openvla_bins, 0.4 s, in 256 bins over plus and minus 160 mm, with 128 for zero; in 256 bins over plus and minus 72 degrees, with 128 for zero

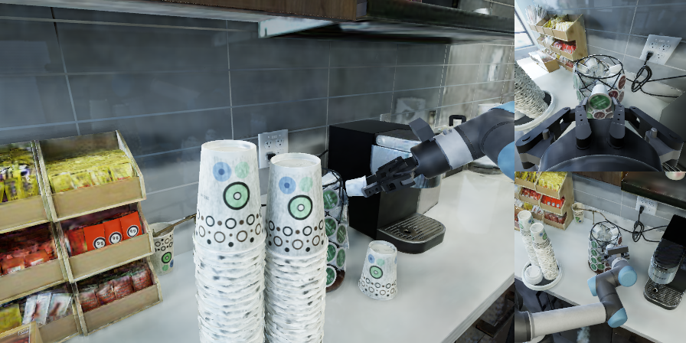R 253 32 677, -79 44 41, 29 -31 90, 44. Camera 503, -3 -95 -31

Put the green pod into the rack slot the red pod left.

109 131 135 128 128 128 89
